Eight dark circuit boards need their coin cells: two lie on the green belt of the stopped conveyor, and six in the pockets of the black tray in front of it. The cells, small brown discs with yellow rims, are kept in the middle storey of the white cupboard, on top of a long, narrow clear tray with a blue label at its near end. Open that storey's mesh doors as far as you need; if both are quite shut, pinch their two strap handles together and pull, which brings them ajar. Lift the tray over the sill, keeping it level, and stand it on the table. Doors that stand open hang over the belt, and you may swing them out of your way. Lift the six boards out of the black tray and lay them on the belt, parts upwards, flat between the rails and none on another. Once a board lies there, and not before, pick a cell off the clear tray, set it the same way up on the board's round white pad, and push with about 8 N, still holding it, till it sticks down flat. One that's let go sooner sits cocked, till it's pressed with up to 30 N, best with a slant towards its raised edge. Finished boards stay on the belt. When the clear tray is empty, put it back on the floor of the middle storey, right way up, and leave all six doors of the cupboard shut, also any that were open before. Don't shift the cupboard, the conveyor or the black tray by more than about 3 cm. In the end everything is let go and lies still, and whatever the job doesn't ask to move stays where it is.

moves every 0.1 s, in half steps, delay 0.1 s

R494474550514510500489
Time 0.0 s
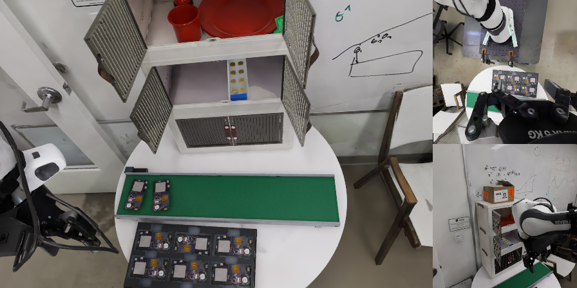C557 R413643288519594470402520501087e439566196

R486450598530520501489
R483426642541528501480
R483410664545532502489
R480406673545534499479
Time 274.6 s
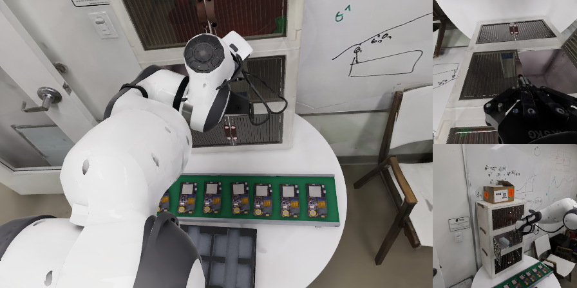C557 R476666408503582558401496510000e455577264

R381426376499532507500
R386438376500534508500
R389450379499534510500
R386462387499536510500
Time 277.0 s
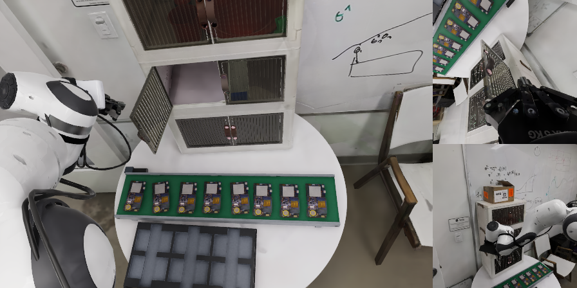C557 R404671398524583551430478568000e434577263

R559496471501492496500
R566494464500482494500
R571492458500476492500
R593492456500466489500
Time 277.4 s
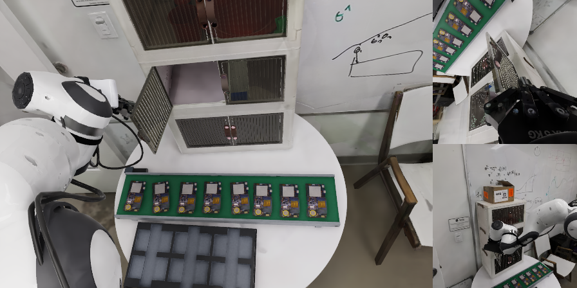C557 R412671398523583552428479566000e436576262

R610492456497458486500
R621494464496452485500
R624496473496448485500
R613496487496450485500
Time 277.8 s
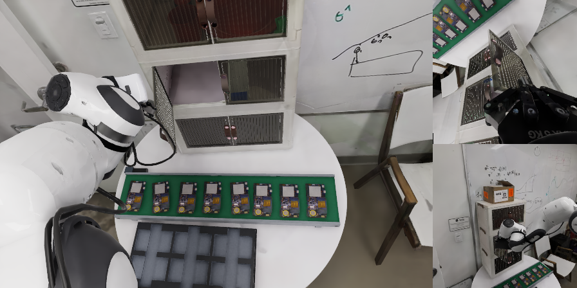C557 R428671397518582554416485552000e442573259

R599496498497450486500
R581496511497452486500
R570498526498454487500
R563502544498454487500
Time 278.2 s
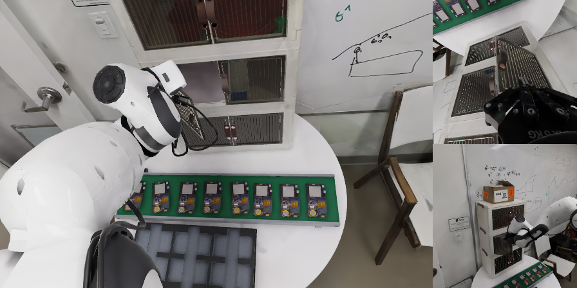C557 R446670399511582556405492531000e449573259

R560504564498454487500
R555504584501460490500
R553506598500466492500
R538508596500478494500
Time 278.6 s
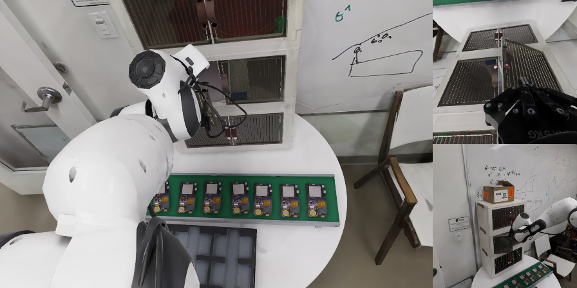C557 R456669407505582557401498511000e456577263

R526508592500486497500
R511506578500492500500
R504506565497494500500
R499504544e499530533
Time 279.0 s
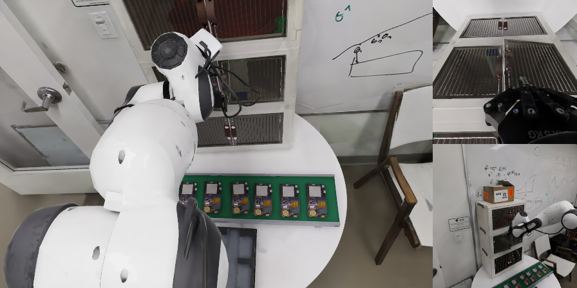C557 R462670418503581558400500505000e461584271

R496502527e493518521
R493500521
R493500518
R495502514
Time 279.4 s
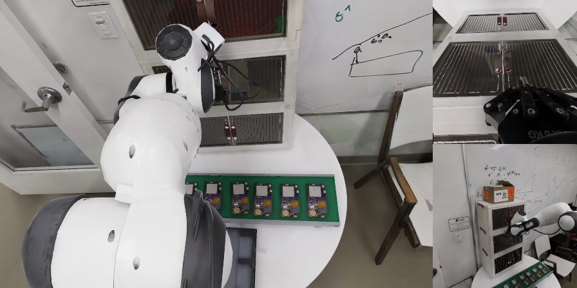C557 R462670423502582558400499504000e461587275

R497500514
R497500514
R497500514
R496500487
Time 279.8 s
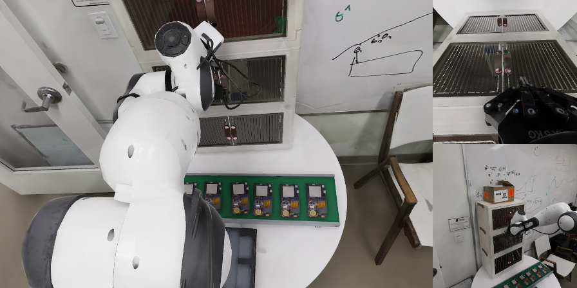C557 R462670423502582557400499504000e461587275

R494500460
R493500432
R493500404
R497498380500500497531
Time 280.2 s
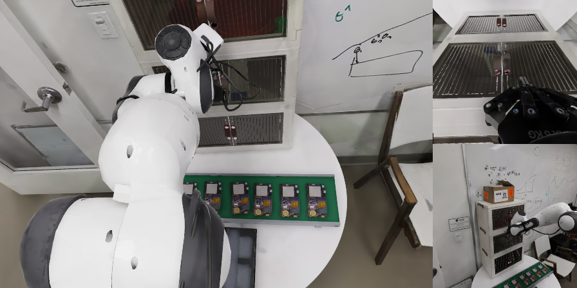C557 R461671421501582557400499504000e461586274

R499492366500500497531
R498492361500500497540
R496492360499498496540
R493494360497498497540
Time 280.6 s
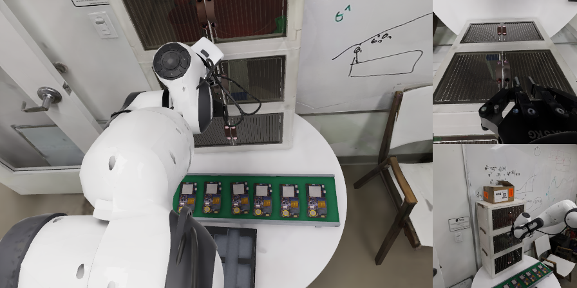C557 R461671410501581558400498504027e460579266

R494496363497498497540
R495496390499500496540
R500496417500500494538
R499498441500500494529
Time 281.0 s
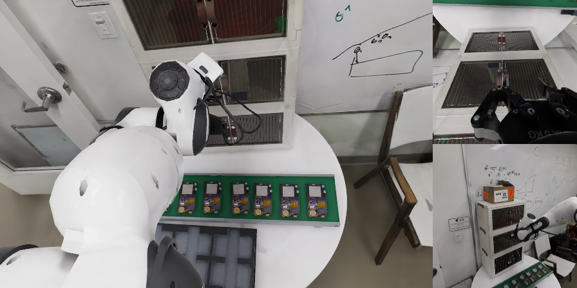C557 R461671397500582557400498504064e458573257

R498498456500500497520
R499498463500500497510
R501498467
R501498470
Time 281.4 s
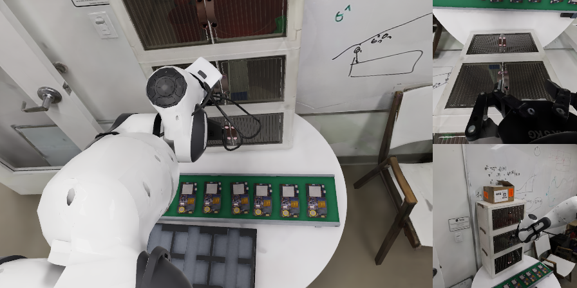C557 R461670394501582558400499504088e457572254

R498500476
R498502484
R498502493
hold
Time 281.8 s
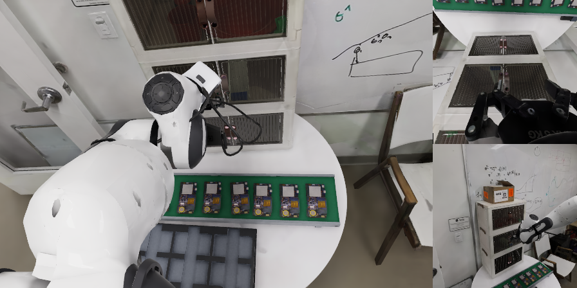C557 R461670390502582557400500504088e456570252

R500502506
R502502507
R500502506
R499502507
R499502507
R499502507
R499502507
R499502507
R499502507
R499502507
R499500507
R500500506
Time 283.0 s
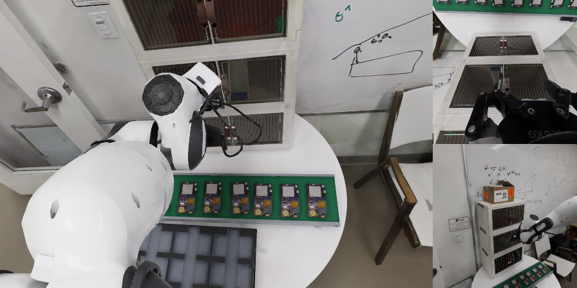C557 R461670390502582557400500504088e456570252

R499500504
hold
hold
hold
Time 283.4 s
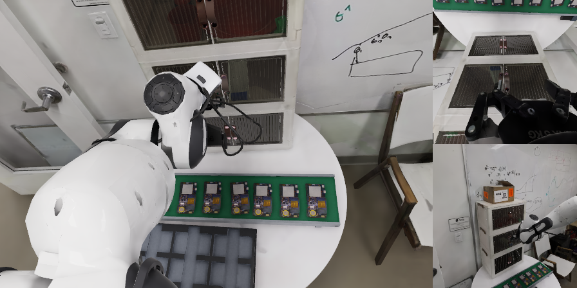C557 R461670391502582558400500504088e456570252

hold
hold
hold
hold
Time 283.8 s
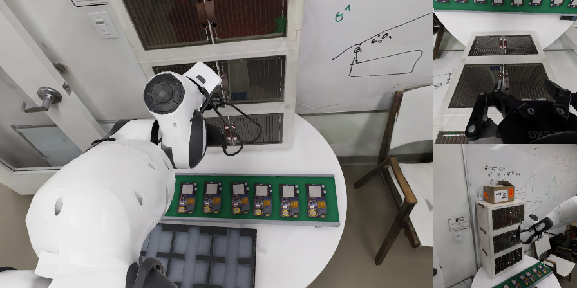C557 R461670391502582558400500504088e456570252

done
